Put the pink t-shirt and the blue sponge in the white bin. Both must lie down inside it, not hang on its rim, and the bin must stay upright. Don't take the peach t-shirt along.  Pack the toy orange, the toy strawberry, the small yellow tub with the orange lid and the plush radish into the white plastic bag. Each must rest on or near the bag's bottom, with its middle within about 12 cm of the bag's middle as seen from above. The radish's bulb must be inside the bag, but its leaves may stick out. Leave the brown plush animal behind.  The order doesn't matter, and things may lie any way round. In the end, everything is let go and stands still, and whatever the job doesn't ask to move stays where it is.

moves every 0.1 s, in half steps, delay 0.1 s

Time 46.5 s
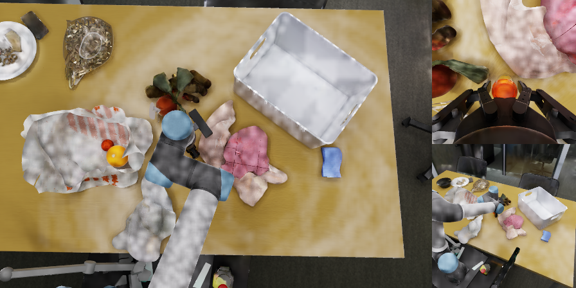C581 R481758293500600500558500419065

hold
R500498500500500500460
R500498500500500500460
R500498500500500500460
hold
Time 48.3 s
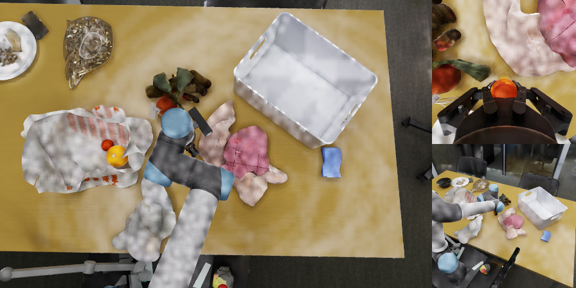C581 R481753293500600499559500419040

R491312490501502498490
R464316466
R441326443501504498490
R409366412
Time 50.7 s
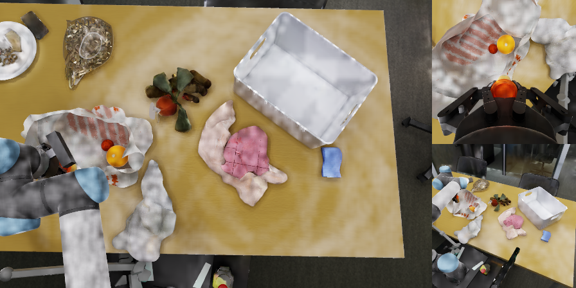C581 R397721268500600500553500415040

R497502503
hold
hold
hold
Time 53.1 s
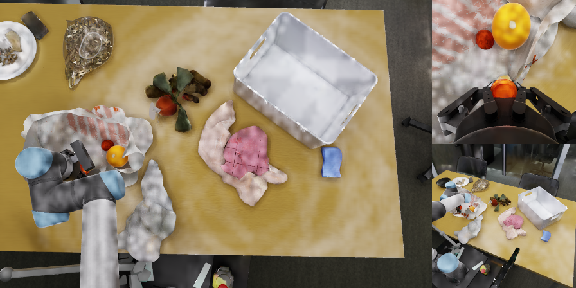C581 R395754269500600501552501415040

R502506496
hold
hold
hold
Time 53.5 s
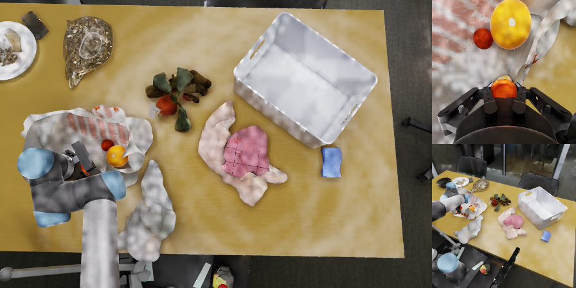C581 R395756268500600500552500415040

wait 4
R499496502
R499496502
R499496502
hold
hold
R499498502500502500523
R500496500500502500523
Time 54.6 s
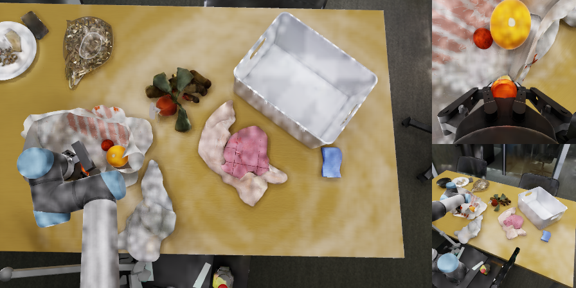C581 R395756268500600500552500415040

R500498500500502500523
R500498500500502500523
R500500500500500500521
R500500500500500500505
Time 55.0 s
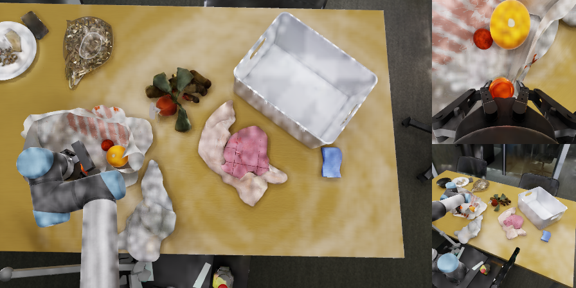C581 R395755268500600500552500414060

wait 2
R500472500
R500444500
R500400500
R500364500
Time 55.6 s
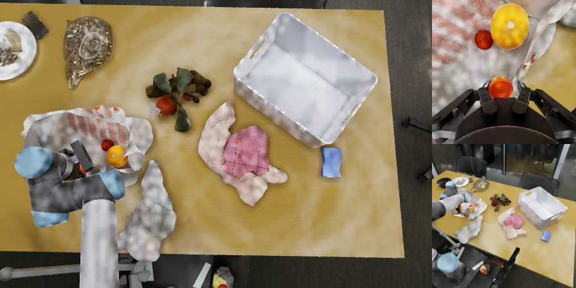C581 R395753268500600500551500414063

R500332500504498502500
R500312500507498505500
R515304511510496506500
R528300520512496507500
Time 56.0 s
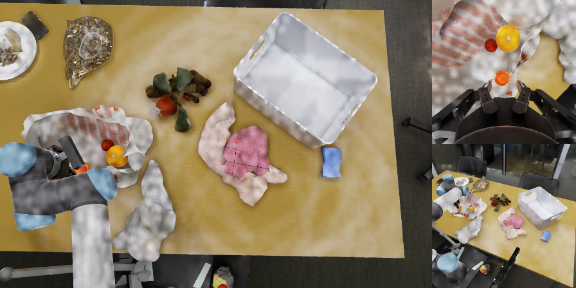C581 R395737268500600501552501414063

R565330547512494507500
R599358569512494507500
R629404591511494509500
R650440608513494510500
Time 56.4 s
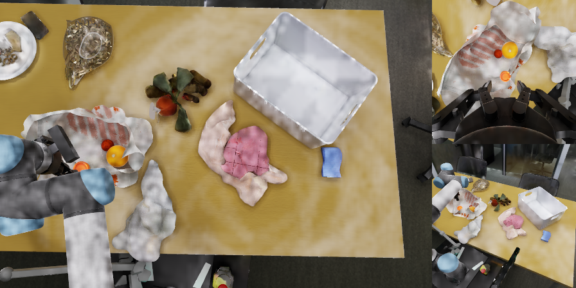C581 R401713273496600506554507416063

R661476617513494510500
R668500622513496510500
R670526623514496508500
R670544623514496508500
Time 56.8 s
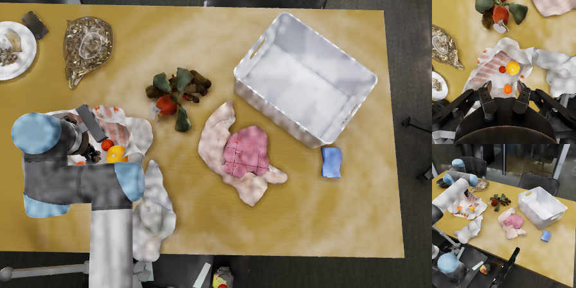C581 R417708285492599511555513418063

R666564621514494508500
R662578620511494509500
R656590615511494509500
R653598611511494509500
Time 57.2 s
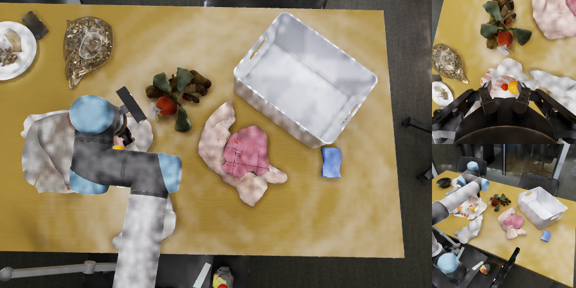C581 R439714301488598517556521420063

R639594599510496508500
R627590590510496506500
R607578575508496506500
R590566564507498505500
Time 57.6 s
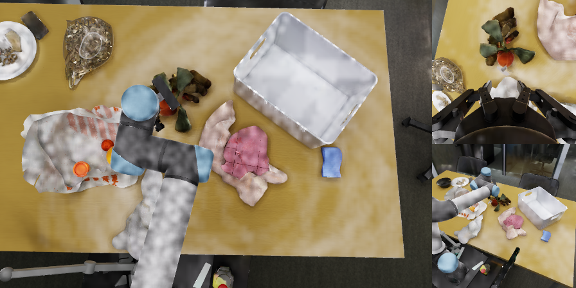C581 R456724313485597521557526422063

R563548546505498504500
R542532530
R523522518
R513514510
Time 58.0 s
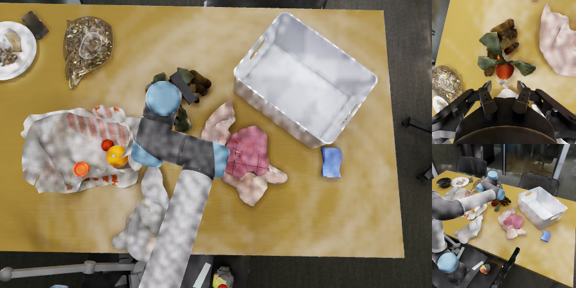C581 R464730319483596523557529423063

R507510505
R505508504
R502504501
hold
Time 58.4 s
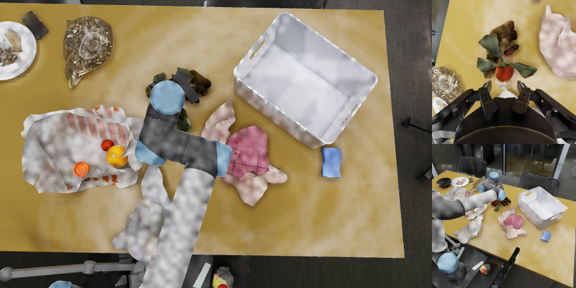C581 R465731320482596523557529424063

hold
hold
hold
R488526502503500497522
R478554506507500494522
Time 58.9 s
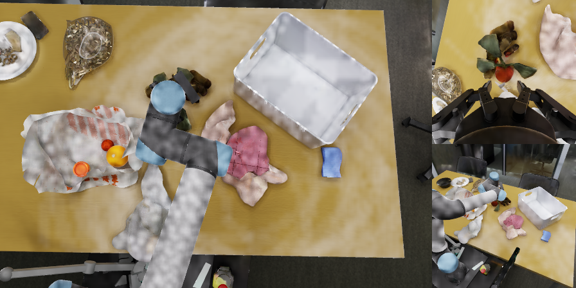C581 R465731320482596523557529424063

R474574511508500490522
R472588514509500489522
R476588516508500492510
R480582518505500493500
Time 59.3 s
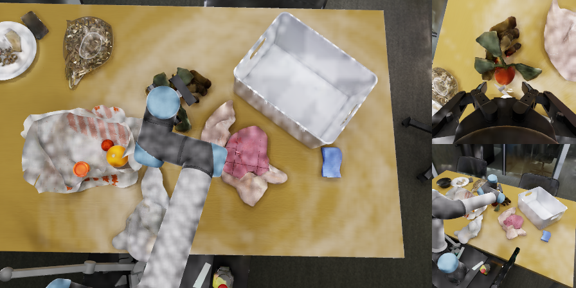C581 R463738322485595527558530424085

R482574516
R485566515
R488560514
R488554512
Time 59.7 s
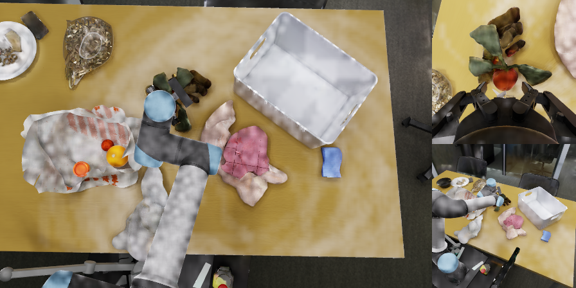C581 R461747324487595528559530425085

R491550511
R492546510
R493536506
R495526502
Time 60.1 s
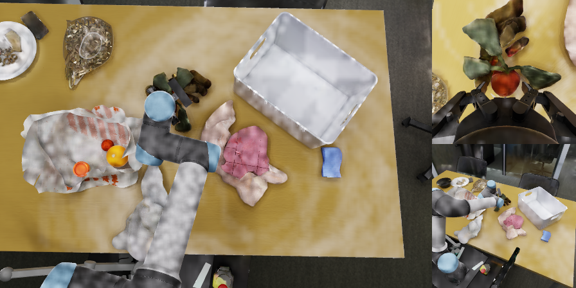C581 R461753326487595529559530425085

R496516500
R496510498
R496508498
R496506498
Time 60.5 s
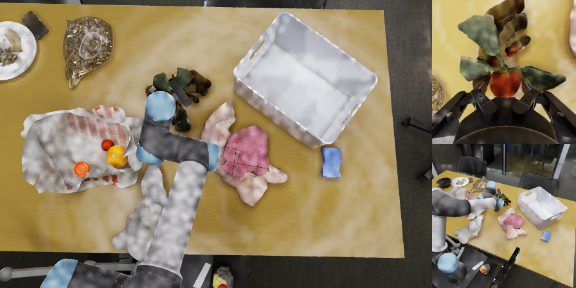C581 R461755326487595529559530425085

R496504498
hold
hold
hold
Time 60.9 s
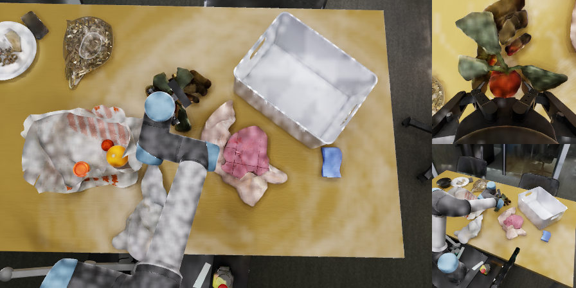C581 R460756326487595528559530425085

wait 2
R502498501500500500460
R500498500500500500460
R500498500500500500460
hold
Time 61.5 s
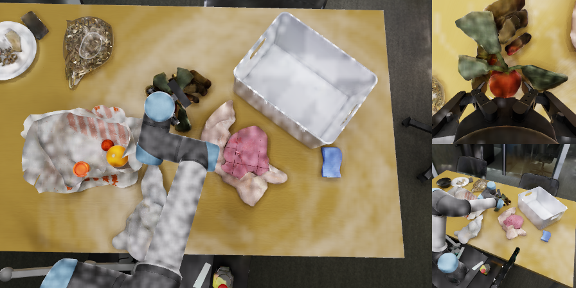C581 R460756326487595528559530425078

R502498501500500500460
R502498501500500500460
R502498501500500500460
R502498501500500500460
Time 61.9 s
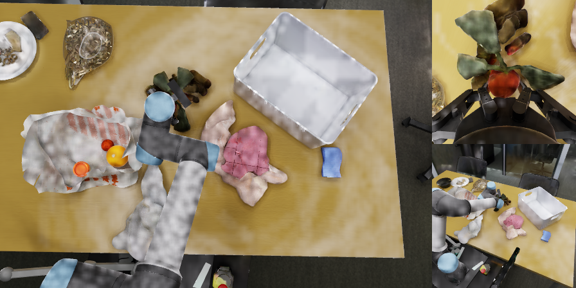C581 R460756326487595528559530425065

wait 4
R503470497
R506440492
R511392485
R515354480
R516322476
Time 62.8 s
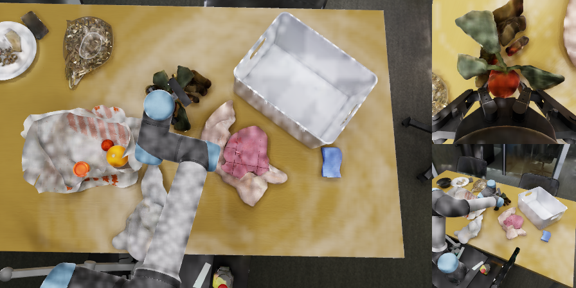C581 R461750325487595528559530425065

R520302474502502501490
R514316471498532506490
R510334472494562510490
R496358468489590515490
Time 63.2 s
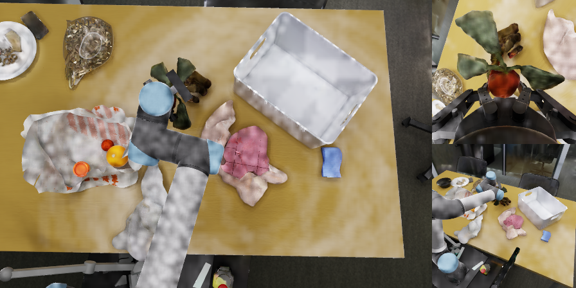C581 R463728322488595528556530423065

R485374463489608517490
R464396457488616519490
R447412450488620519490
R431434443488622519490
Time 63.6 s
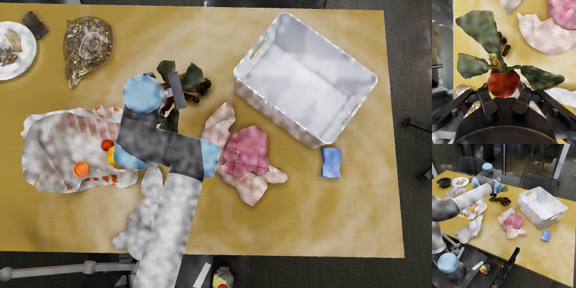C581 R462713318493596527518528406065

R419452440488622519490
R410470436488624519490
R405482437486624518490
R401492435485624520490
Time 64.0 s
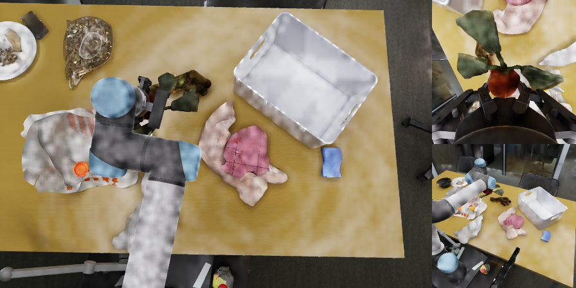C581 R453707312498597524467522408065

R400500434485622520490
R400504434485622520490
R400506434486622518490
R400506434486624518490
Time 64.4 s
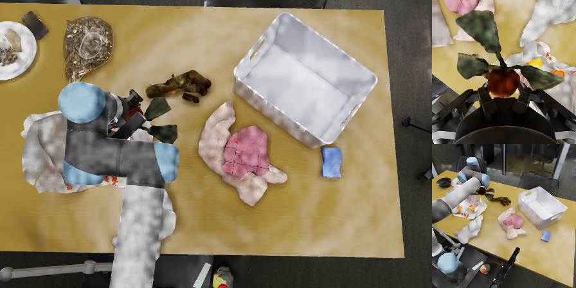C581 R442706304501598518424512436065

R398506433486624518490
R398506433486624518490
R398506433485624520490
R397506435485624520490
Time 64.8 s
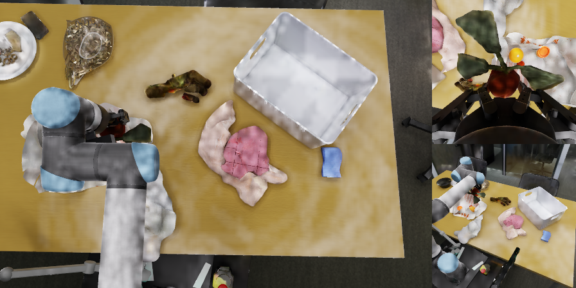C581 R430707297501599512402503481065

R397506435485622520490
R397506435485622520490
R398506433485622520490
R402506438486616518490
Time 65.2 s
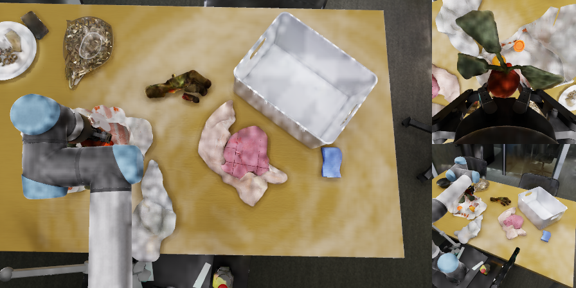C581 R420708290498600507404496526065

R406506439486612518490
R430504454490582513490
R451504467492556508490
R472502480496530505490
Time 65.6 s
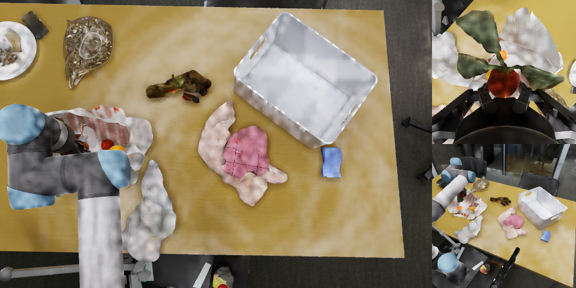C581 R408708283492600503429492570065

R483502489499514502490
R490502492499506502490
R493502495
R495500496
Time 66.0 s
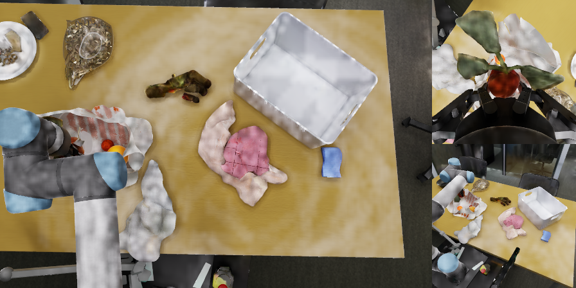C581 R406709282491600503436492577065

hold
hold
hold
hold
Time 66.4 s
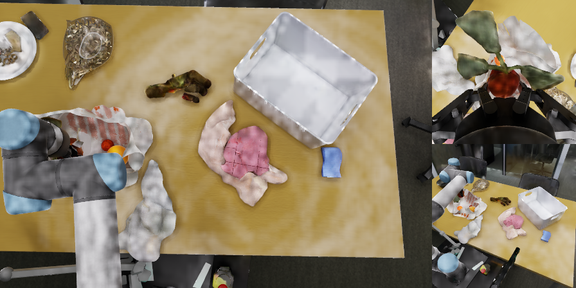C581 R405709281490600503437492577065

hold
R501530503
R502560505
R503604508
R502638510
R502650510
R503650508
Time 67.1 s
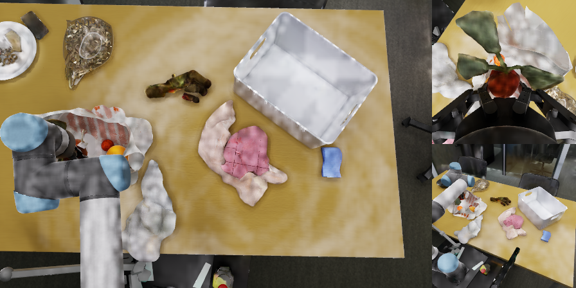C581 R405718282490599504436491577065

R504632506
R505614504
R505596504
R505584504
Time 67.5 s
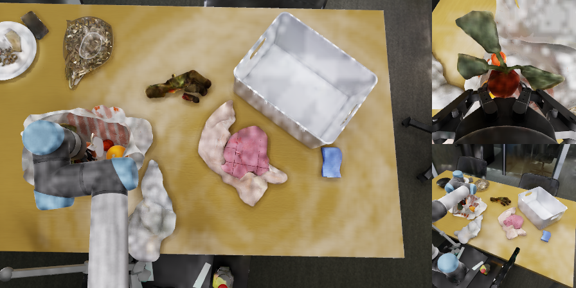C581 R405734282490599504436491577065

R503574503
R503566503
R503560503
R504556502
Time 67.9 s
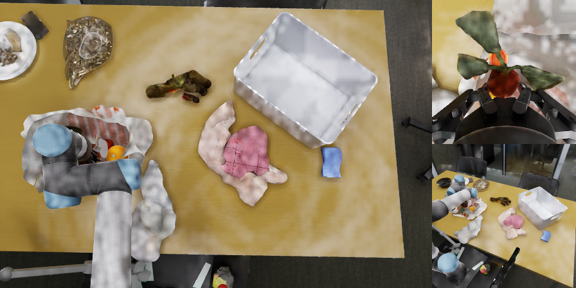C581 R405742283490599504436491577065

R504542502
R504530502
R504520502
R504514502
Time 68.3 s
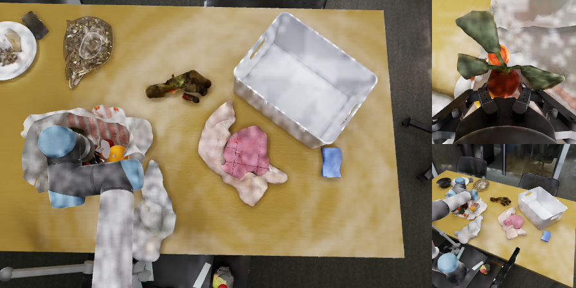C581 R405747283490599504436491577065

R504510502
R504508502
R504504502
hold
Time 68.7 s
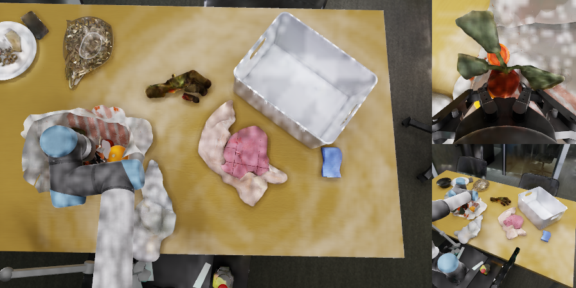C581 R405748283490599503437491577065

hold
hold
hold
R498496499500502500515
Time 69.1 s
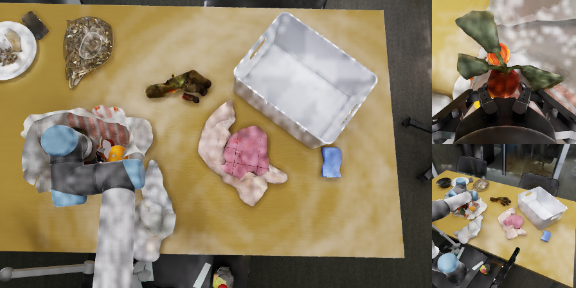C581 R405749283490600503437492577065

R498496499500502500515
R498496499500500500515
R500496500500500500515
R500496500500500500514
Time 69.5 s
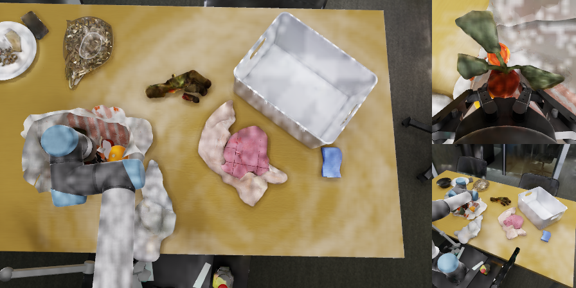C581 R405749283491600503437492577066

hold
hold
hold
hold
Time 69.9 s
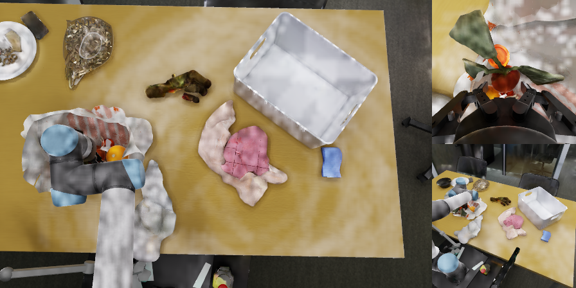C581 R405749283491600502437492578080

hold
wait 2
R501472498
R503444499
R508398497
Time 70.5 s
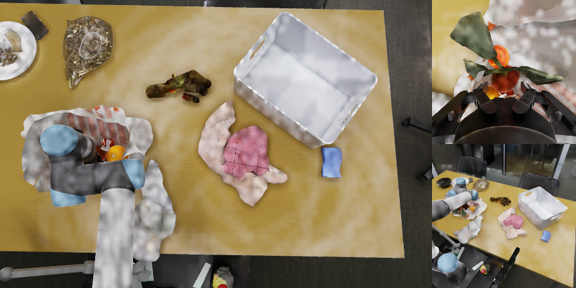C581 R405748283491600503437492577080

R510362496
R523334497500496500500
R532316496500490500500
R559332499503462499500
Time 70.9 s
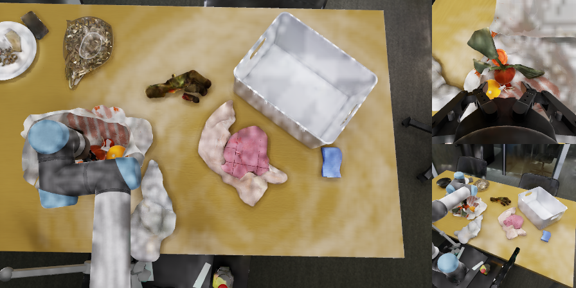C581 R406733282491600503437492577080

R582352500504434500500
R611394505505410498500
R631430507505394498500
R646464509505386498500
